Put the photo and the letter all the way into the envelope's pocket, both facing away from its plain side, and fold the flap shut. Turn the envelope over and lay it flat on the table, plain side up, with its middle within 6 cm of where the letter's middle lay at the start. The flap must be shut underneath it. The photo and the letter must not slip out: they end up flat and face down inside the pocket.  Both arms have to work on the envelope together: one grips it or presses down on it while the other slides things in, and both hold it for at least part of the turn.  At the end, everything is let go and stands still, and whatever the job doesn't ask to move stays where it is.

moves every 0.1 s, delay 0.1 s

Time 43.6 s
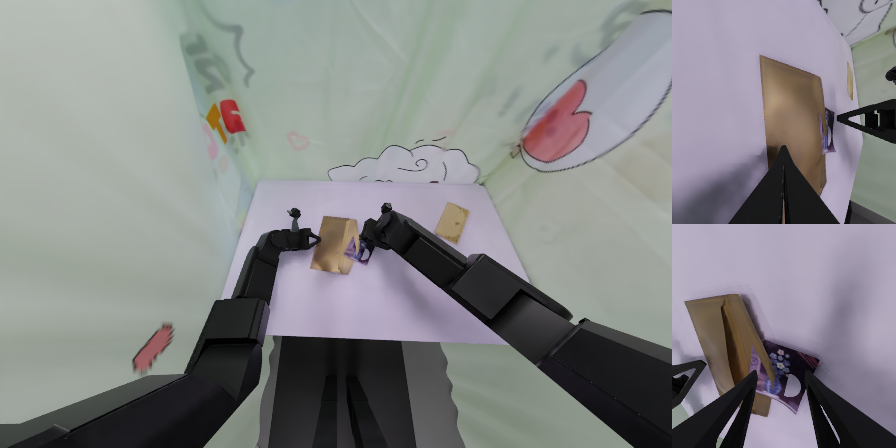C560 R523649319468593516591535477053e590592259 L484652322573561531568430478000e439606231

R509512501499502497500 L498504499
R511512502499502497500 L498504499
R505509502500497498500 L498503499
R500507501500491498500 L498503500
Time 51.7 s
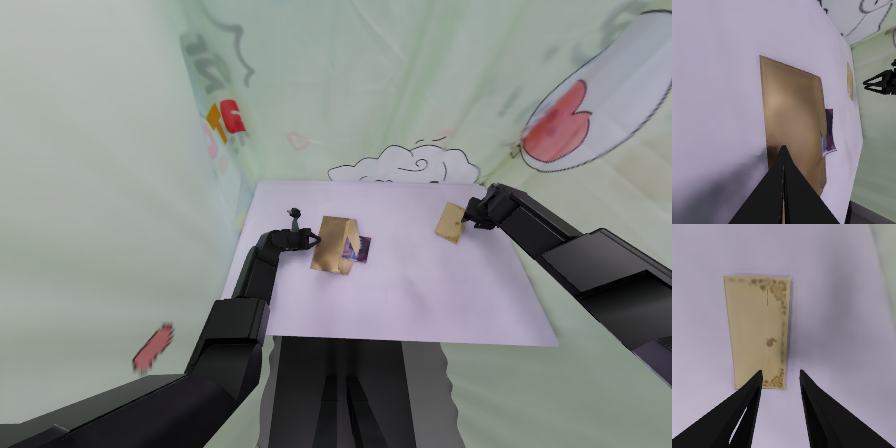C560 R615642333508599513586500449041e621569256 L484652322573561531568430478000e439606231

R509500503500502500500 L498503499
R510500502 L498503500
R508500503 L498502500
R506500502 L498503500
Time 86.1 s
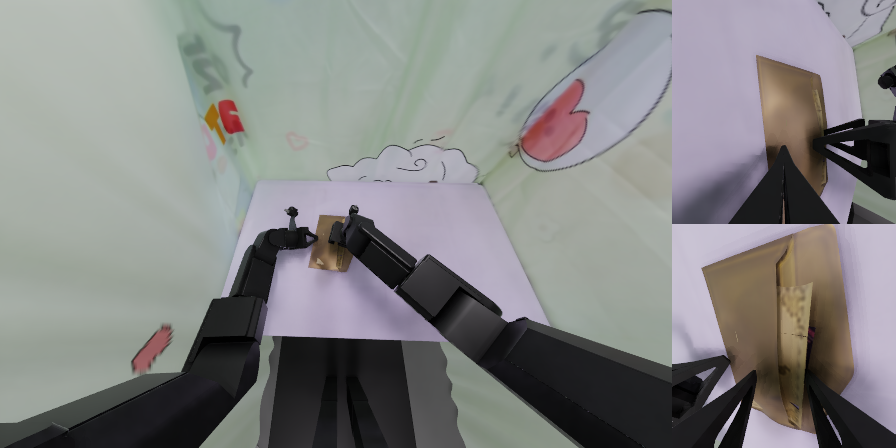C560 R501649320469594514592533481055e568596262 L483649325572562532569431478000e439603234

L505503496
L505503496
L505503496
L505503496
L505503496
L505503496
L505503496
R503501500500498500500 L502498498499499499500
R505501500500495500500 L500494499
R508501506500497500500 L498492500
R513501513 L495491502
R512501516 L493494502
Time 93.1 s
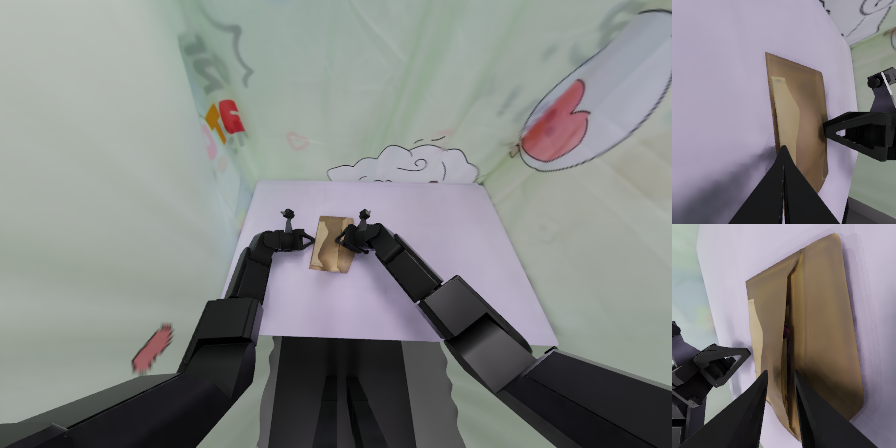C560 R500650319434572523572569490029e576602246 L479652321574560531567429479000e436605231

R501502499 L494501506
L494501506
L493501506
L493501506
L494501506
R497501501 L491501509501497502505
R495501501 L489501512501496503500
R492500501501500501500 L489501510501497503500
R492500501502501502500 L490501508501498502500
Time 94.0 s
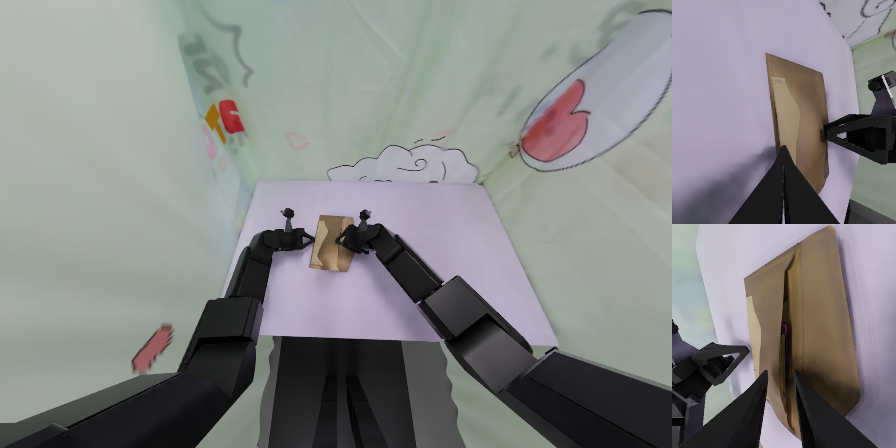C560 R501650319435572523572569489029e576602246 L478652322572561532568430479000e436605231

R490499500502501503500 L491501506
R489500499501501503500 L491501506
R491498499499500500500 L491501506
R492496500498499497500 L491501506
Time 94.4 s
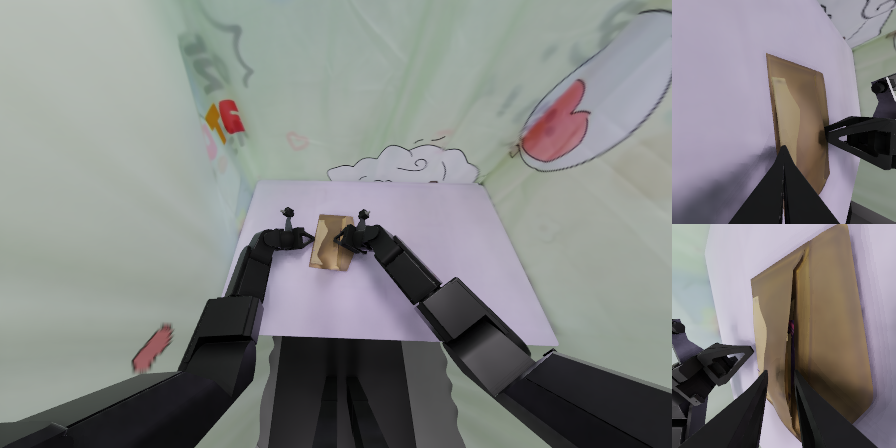C560 R499650319434570526570570490029e575602245 L478652323572561532569430479000e436605231

R490491502498498496500 L491501506
R488488502499497496500 L491501506
R485483506500496494500 L491500506
R486484505499496491500 L491501506
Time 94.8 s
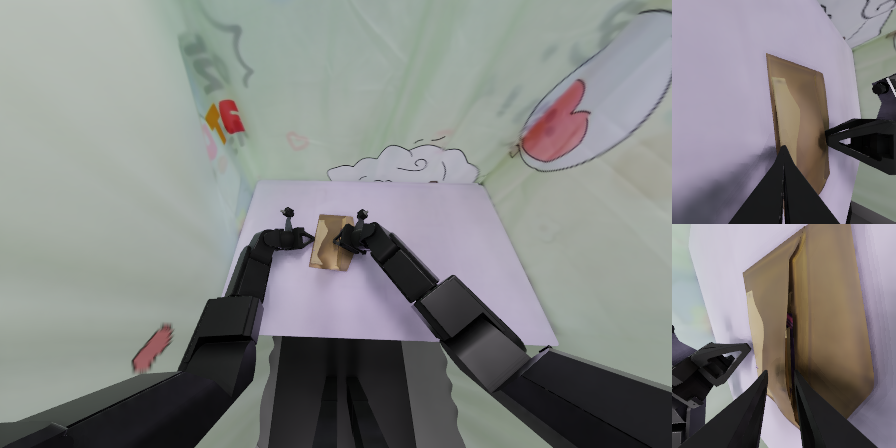C560 R498649318439576521575564486029e574602248 L478652323572561532569430479000e436605231

R483483505499496490500 L491500506
R482483505498496490500 L491501506
R480482505498496491500 L491501506
R479482505499496490500 L491501506
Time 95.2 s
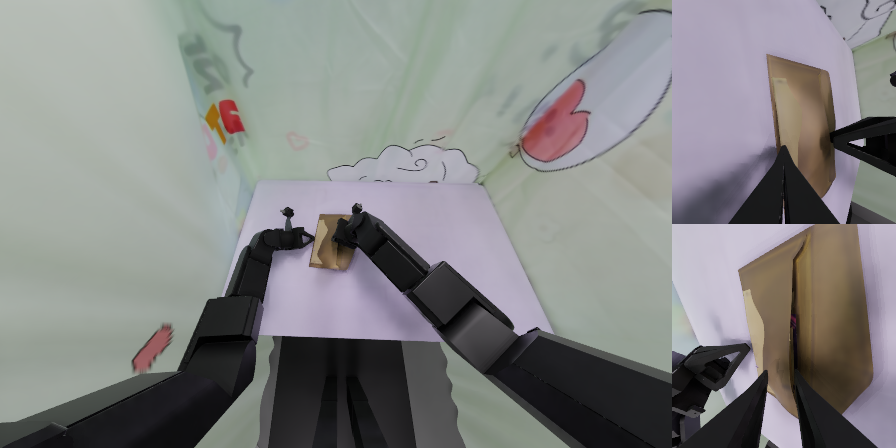C560 R497646318452587514585550483029e570600256 L478652323572561533569430479000e436605232

R478483504499495490500 L491501505
R477485504498495490500 L492501505
R478489504497496489500 L493501505
R480492504497496489500 L494500504
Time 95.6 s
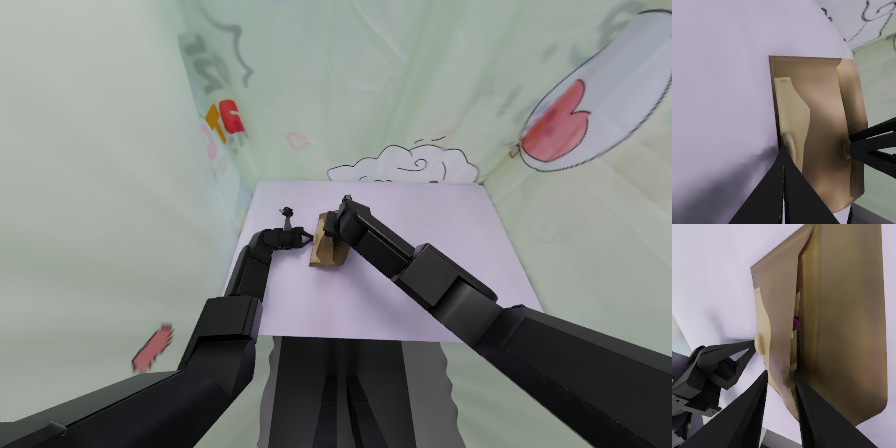C560 R492640319465593508592536484029e564595268 L478652323572561533569430479000e436605232

R482494504496497488500 L494500504
R482495503496497488500 L495500504
R481496504498497487500 L496500504
R482498503499498485500 L496499504
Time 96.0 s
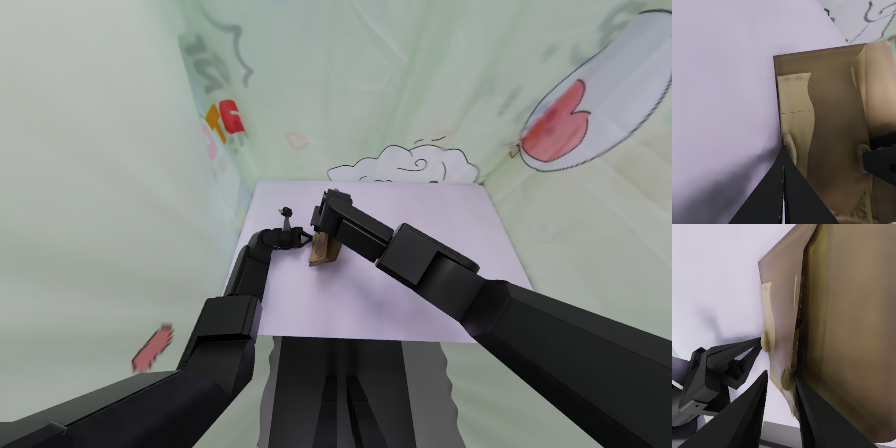C560 R487637320480598501597520484029e555587280 L477653323571562533569431480000e436605232

R482500503499498484500e464469531 L496498504
R483501503499498484500e461467528 L497497504
R492503503500498489500 L488491503505498504500
R499506501500500495500 L478485503509497509500
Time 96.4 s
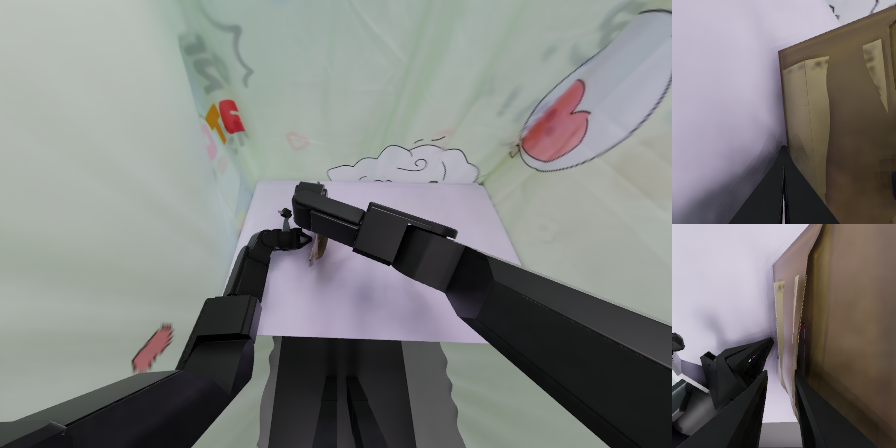C560 R480634322497600499599503486030e543577290 L476654323570563533570432481000e435605231

R505506501 L476484490512496512514
R505505501e501494506 L477484482514496515509
R504505501e501493507 L483483473514496514514
R505503502501499497500 L487480470515496513508
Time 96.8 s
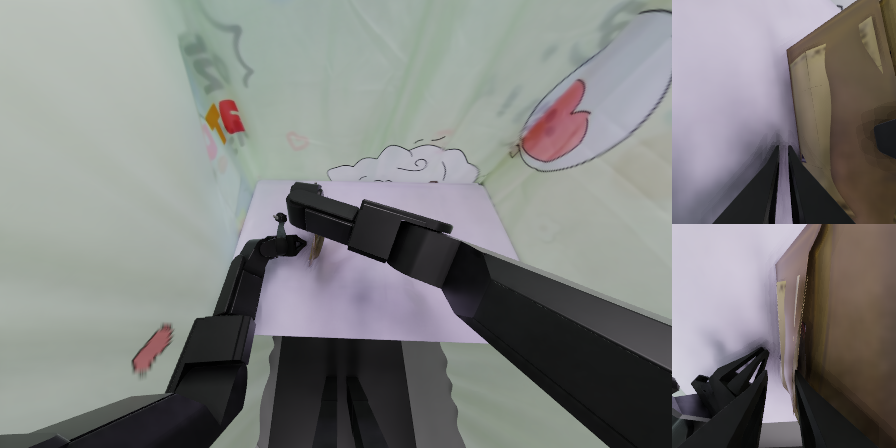C560 R479634321498600498599502485030e541575291 L470653317556570543582448477010e434605220

R504503501 L491482480511498508506
R503503501 L494482480511498507510
R502503500 L491481479514496512510
R502503501 L496482478510497507506
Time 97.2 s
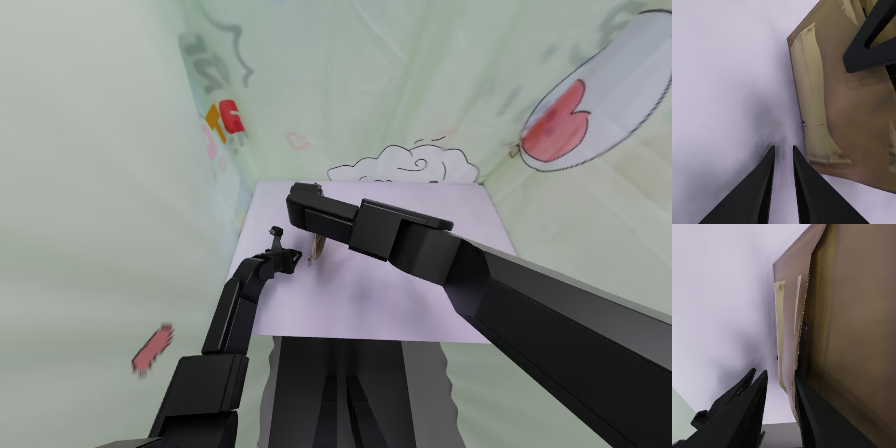C560 R480634322500600499599500486030e541574292 L465651307543572555590466474022e434603205

R501502501 L500485476509497507510
R501502501e501495505 L498481483514496511510
Re501495505 L506476485516496511515
R502501501 L512482486513497512510
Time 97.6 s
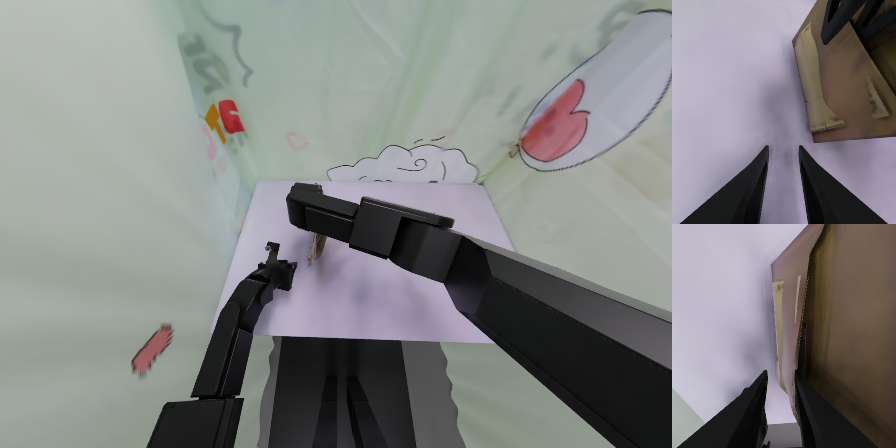C560 R481632324500600499599500484030e542570295 L463645300527570566596486475035e438597193

L522478494514497510514
R500502499 L523475497515497510510
L526479495512497509515
L523482496511497508510
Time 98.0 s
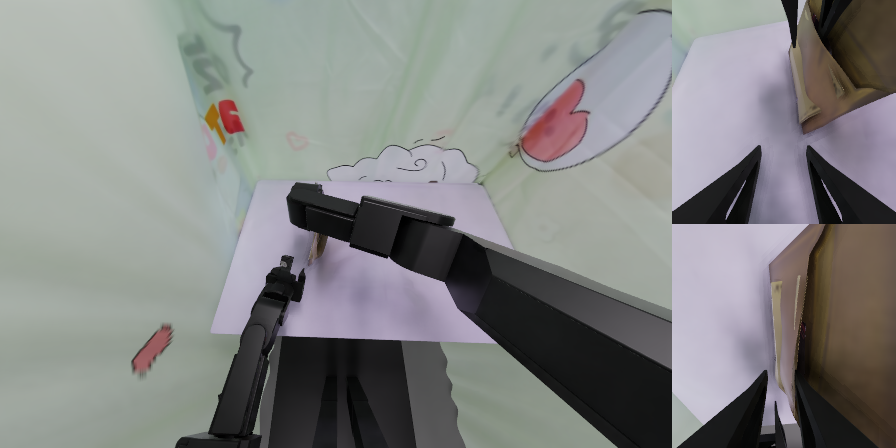C560 R482632325500600499599500485030e542569295 L468642296511562578597511478053e446595185

L520482499510497505506e507499495
L515486499507497504510e498500499
L513490499505501504510
L506493499504500503506
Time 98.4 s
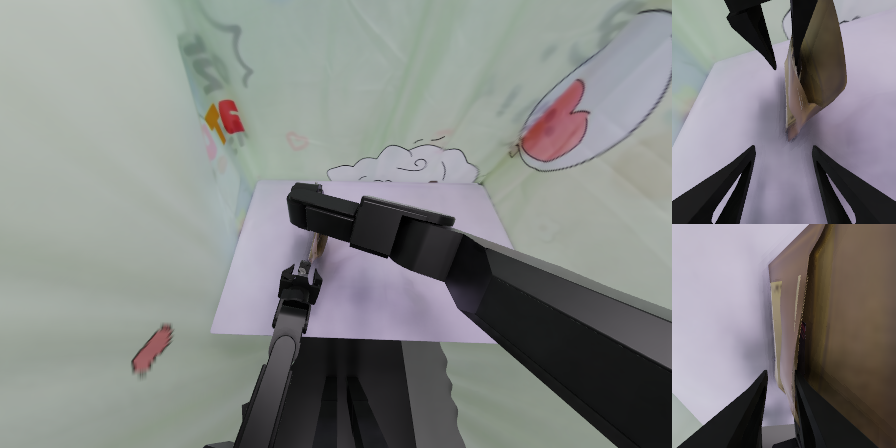C560 R482632325500600499599500485030e542569295 L476637295502553584596521484066e451594183

L504495498504499503500
L507496498504499503500e496502501
L510496498503498502500e495503503
L512496499503501503500
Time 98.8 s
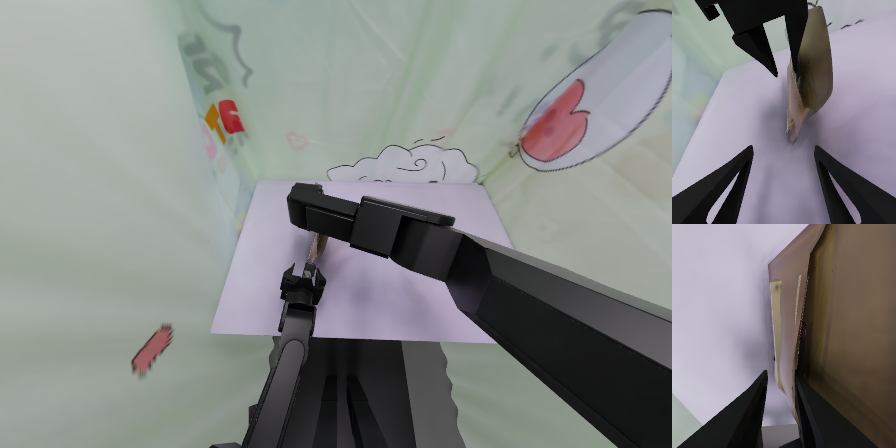C560 R482632325500600499599500485030e542569296 L478635294497549587595527487069e451594183

Re500497503 L502496501503501502500
Re500497503 L498497502
L497497502e492502503
R500498504 L497497502e493502503
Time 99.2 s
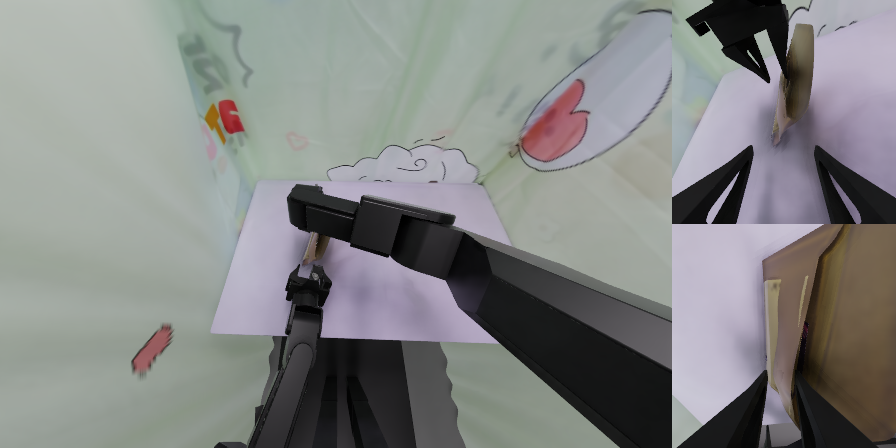C560 R482633324501600498599499485030e542569296 L480635294497548588595530487069e451594183

R500499502 L497497503
R499499502 L497497503
L496497503
L497497502
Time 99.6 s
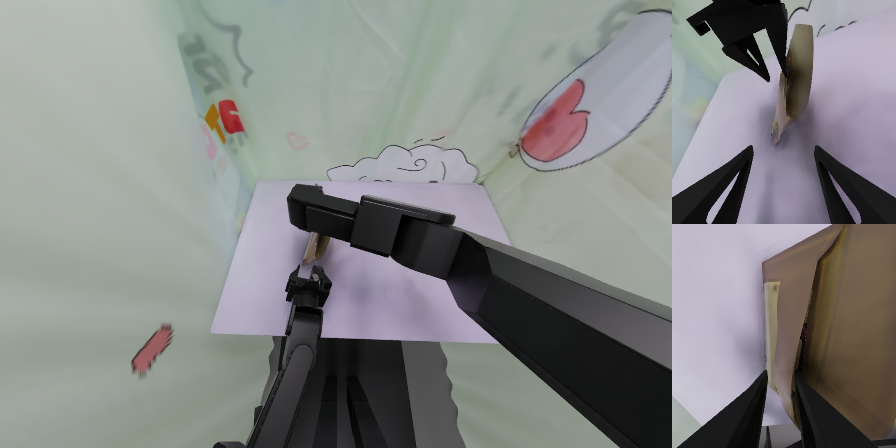C560 R482633324501600498599499485030e542569296 L480635293497548588594530487069e450594183

L498498502
hold
hold
L497503508501501505500
L496506516502502509500
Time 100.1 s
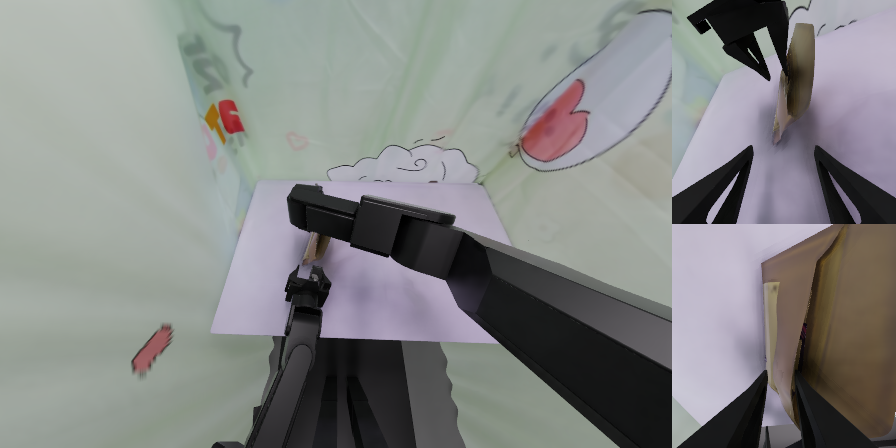C560 R482633324501600499599499485030e542569296 L479635294497548588594531486069e450595184

L497505515502501507500
L498509512500501506500e490509518
L498512509500502508500e488508518
L501510514501505508500
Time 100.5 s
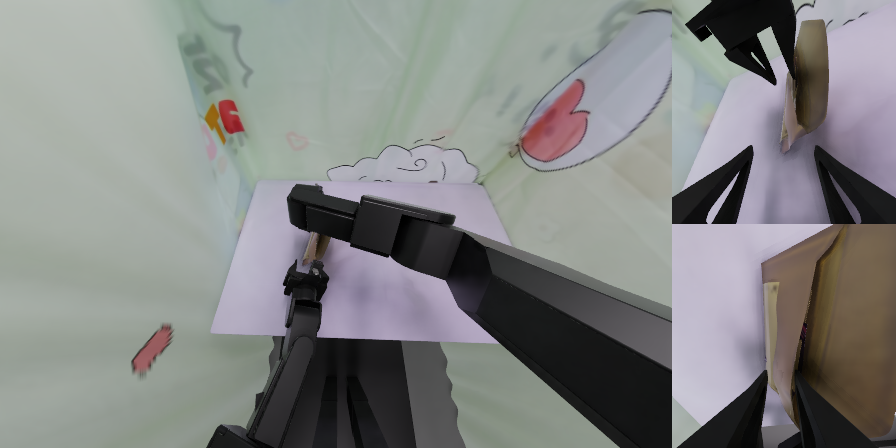C560 R482633324501600499599499485030e542569296 L477636298493546589591539487069e448597188

L502508509500502504500
L502507506500501504496
L502508505500502505500
L502507508500502505500e494506514
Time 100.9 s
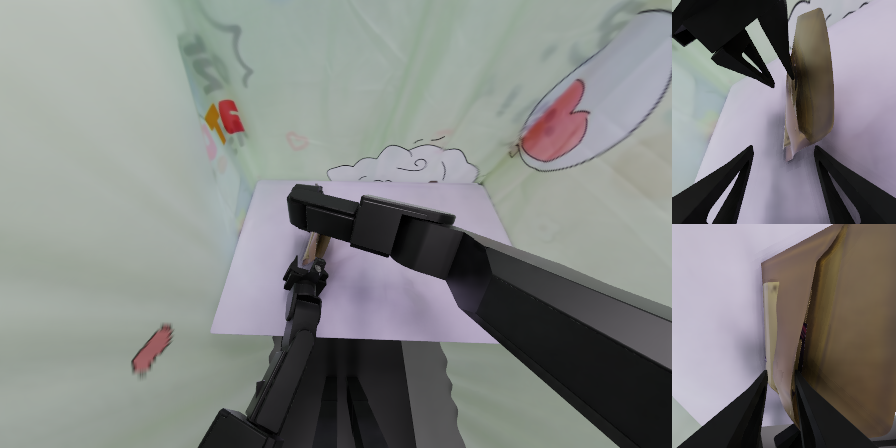C560 R482633324501600499599499485030e542569296 L476638301492544589588545485067e446598192

L502506509501502505500e492506515
L502507509501503505500
L502508506500502504500
L503505504500501502495
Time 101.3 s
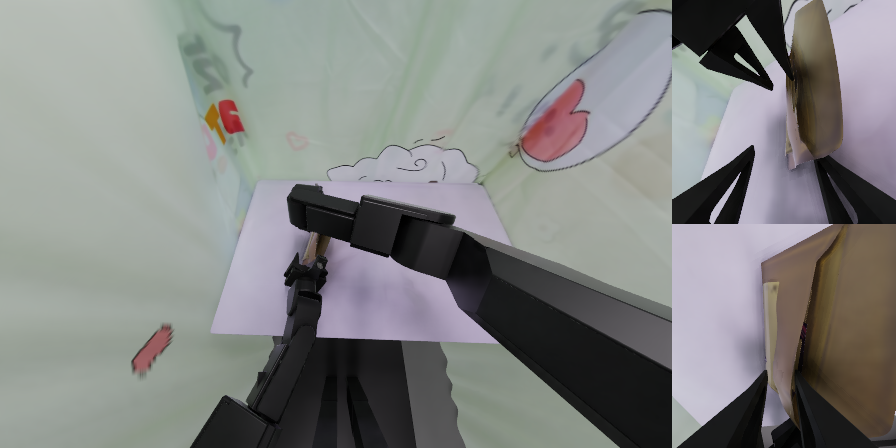C560 R482633324501600499599499485030e542569296 L476639304491543590585550485066e444599196

L502504502500501501495
L502503502500501501490
L502503502500501501490
L502503502500501501490
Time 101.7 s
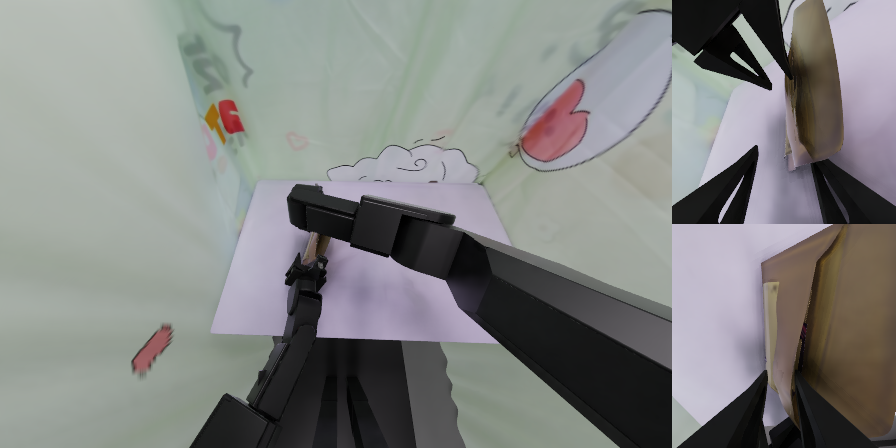C560 R482633324501600499599499485030e542569296 L476639304491543590585550484054e444599197

L502502501500500501490
L501502500500500501490
L501502500500500500490
L502502500500500500490
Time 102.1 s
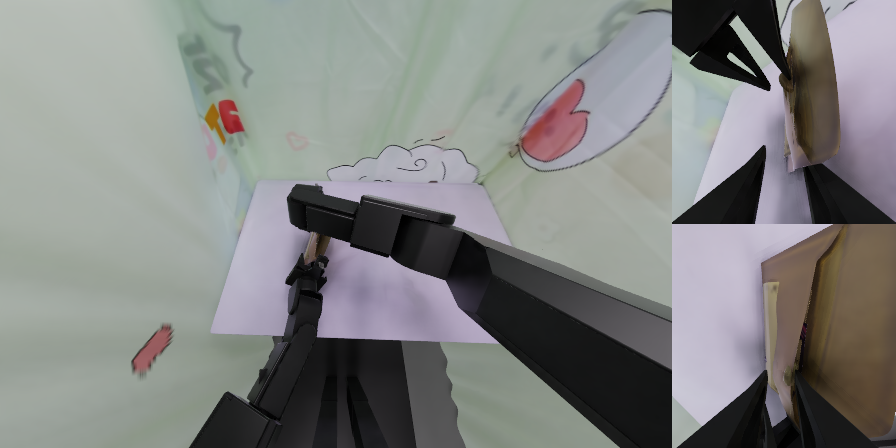C560 R482633324501600499599499485030e542569296 L476640305491543590584551484038e444600197

L501501501500500500490
L501501501500500500490
L501500500500500500490
L501500500500500500490
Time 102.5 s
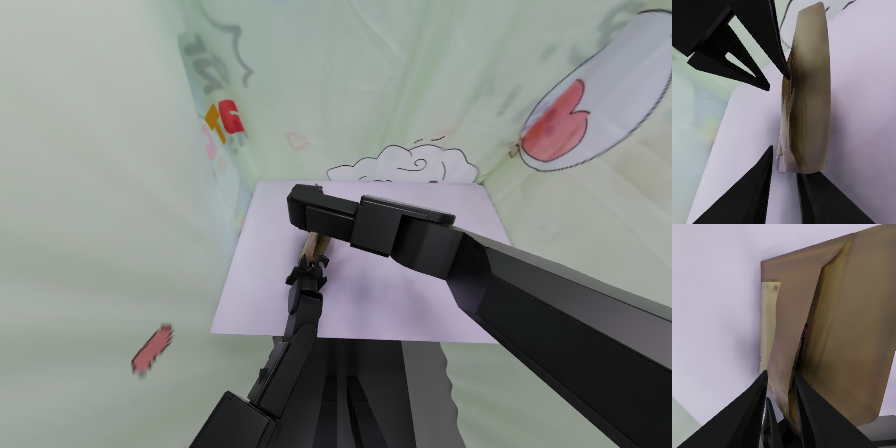C560 R482633324501600499599499485030e542569296 L476640305491543590584551484022e444600198

L501501500500500500490
L502502499500500499491
L502503498499500499493
L501504497498500500493
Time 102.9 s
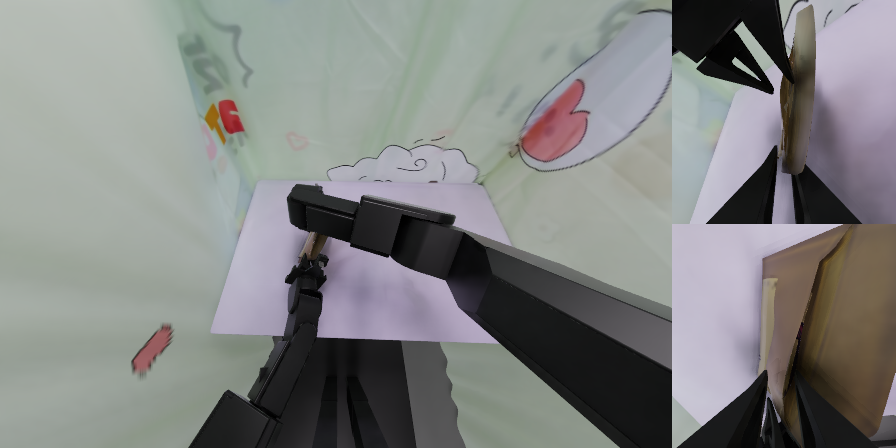C560 R482633324501600499599499485030e542569296 L476639306490541591584552485014e444600198

L501504497499500500495
L501504498499501500495
L500504498499500500505
L500504499
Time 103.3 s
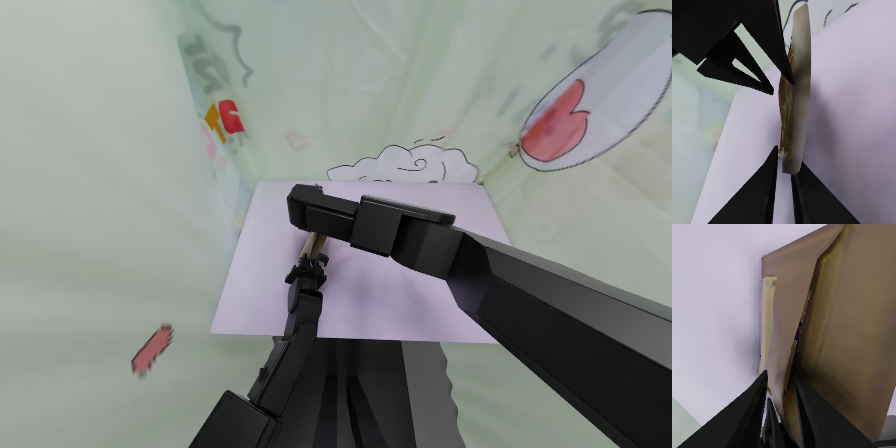C560 R482632324501600499599499485030e542569296 L476638306490541591584552485013e444600198

L500503499
L500503499
L500503499
L500503499
L500503499
L500503499
L500503499
L500503500
L500503500
L500503499
L500503499
R506490499 L500503499
R511478498 L500503499
R517474504506498503500 L506502500499499496500
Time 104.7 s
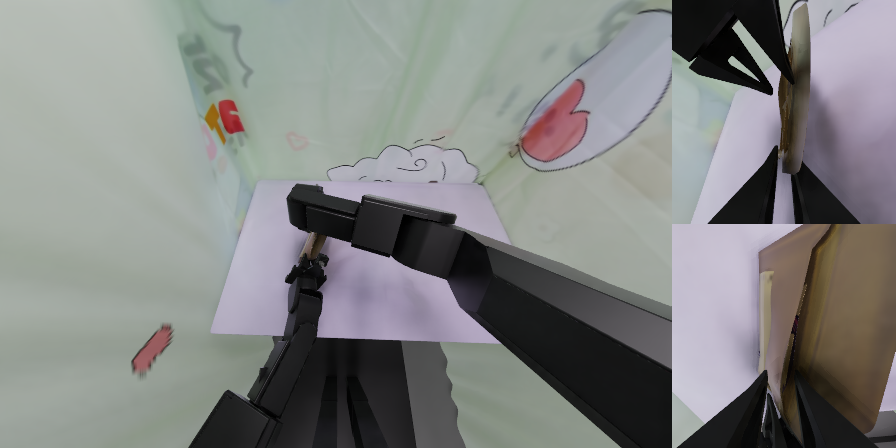C560 R483630322501600497599499484030e544568297 L476638306490541591584552485013e444600198

R519475508510498506500 L513501500499498493500
R519479505509499508500 L519500500499497490500
R517480505509499509500 L523501499498497489500
R516482505508499508506 L522501498498497489500e509504505
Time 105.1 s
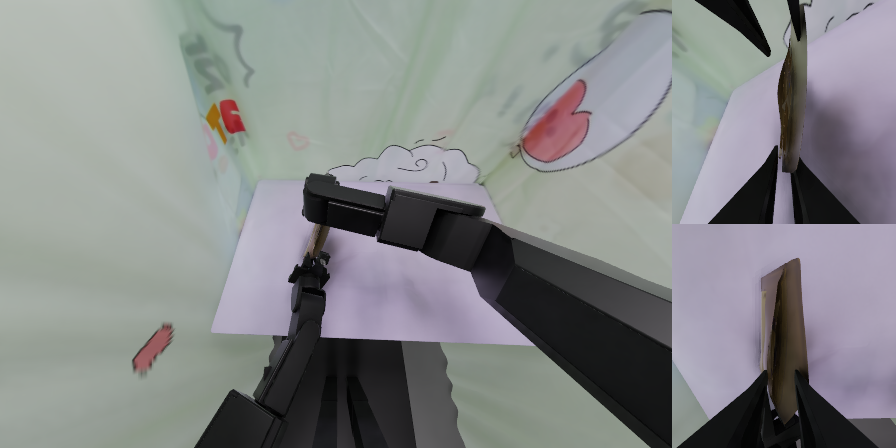C560 R489623323494599509599508486030e555570297 L478641304490542590588546488013e446603195

R516483505508499508506 L522501498498497489500e507504507
R516483508509500508506 L522501499498498491500
R516484507508500508500 L519501499498497491500
R514484506507499508500 L521501499498496490500
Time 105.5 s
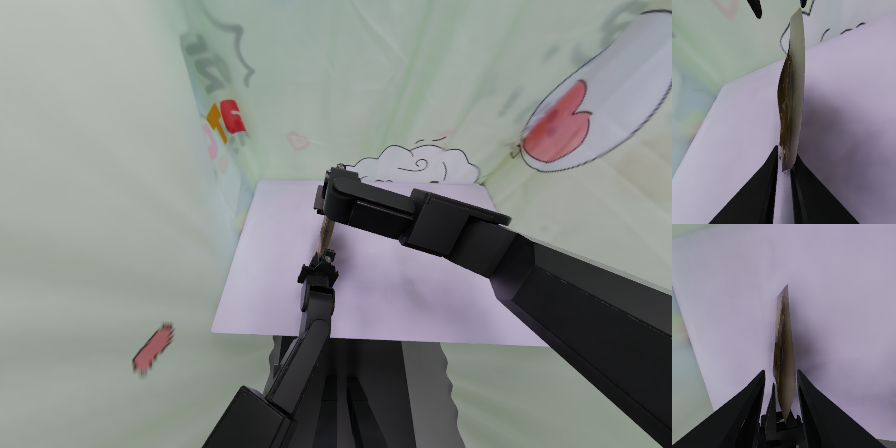C560 R495616326483596520597519489036e566572294 L485640304493545589594533491012e449604197

R512483505508498509500 L521500499499497490500e508504507
R523489502505498503513 L519500499499497491500e503504509
R535496498500499496513 L517501499499500494500
R536498501500499494507 L510500501499498495500
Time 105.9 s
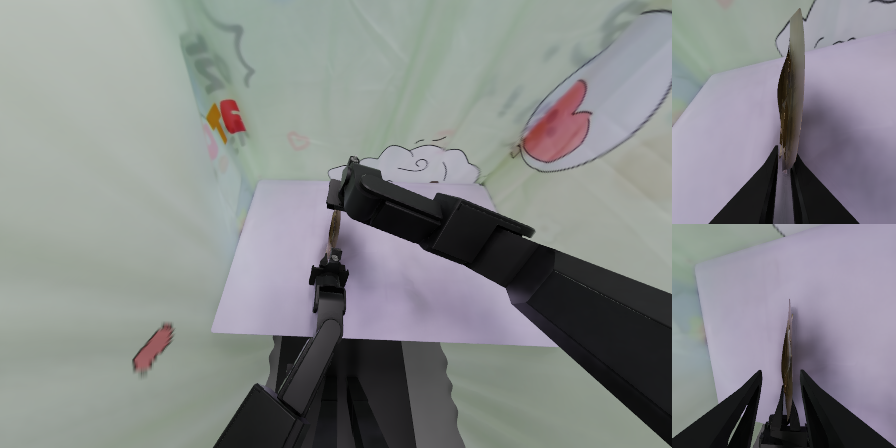C560 R502611327476594526596527493045e576574290 L492639303495547588598521494012e453604198

R533501504501497494512e525493497 L511500501499497494500
R533507502501497493511e524496494 L516499501499497492500e504504510
R529511501500499494506 L514499501499498494500e499504513
R512522499499499497500 L508499503
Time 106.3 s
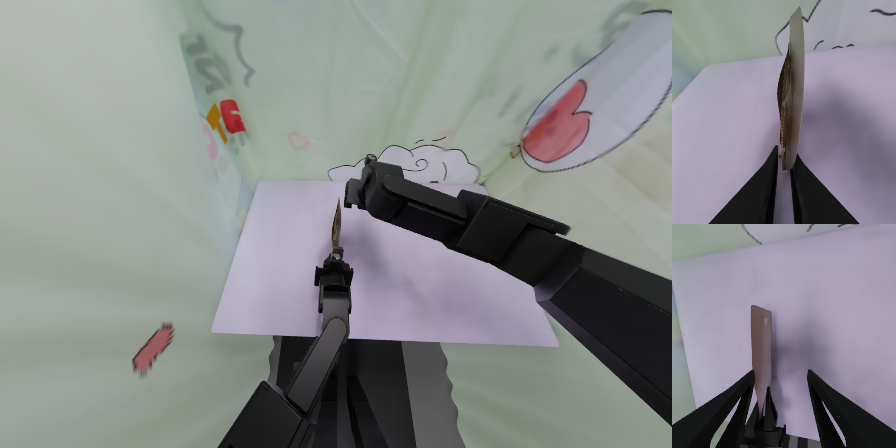C560 R515612329483595527598518495059e585571289 L497639302497550587599512497012e455605199

R495531499 L496499504
R493529495 L493499504
R485514497497502500500 L492499504e487503511
R476500503 L493499504e485504513
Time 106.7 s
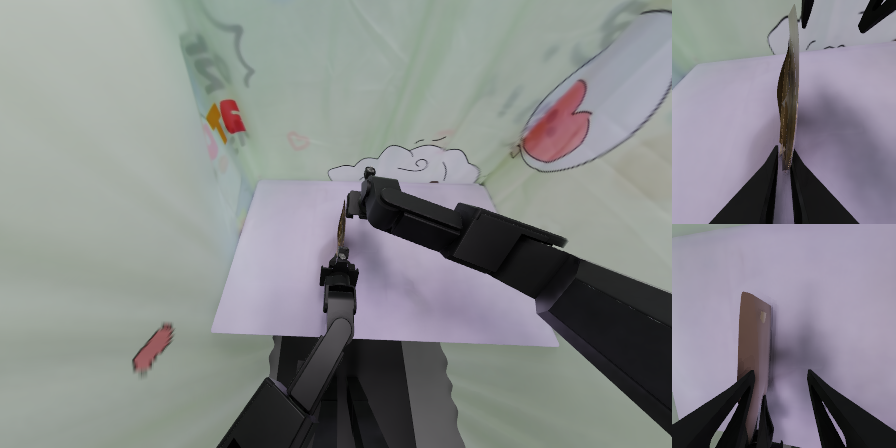C560 R515621327485596525599517497059e585574286 L500639302498550586599510496012e455605201

R466497504 L494499504
R467499504 L495499502
R481512503 L497499502
R492519504 L498499501e491503509
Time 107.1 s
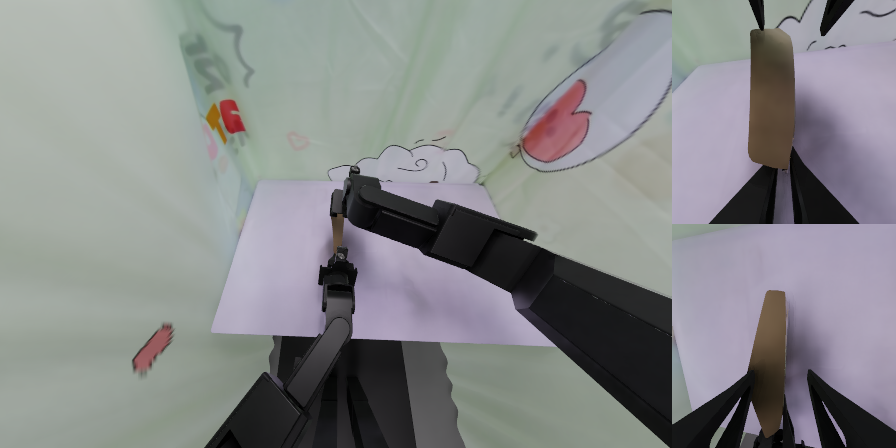C560 R503620328483595525598519497059e576576289 L499639303498550587599511496012e452606204

R500519502 L498499501e490503511
R501520498e494516488 L500499502
R498516499e494515488
R496515498
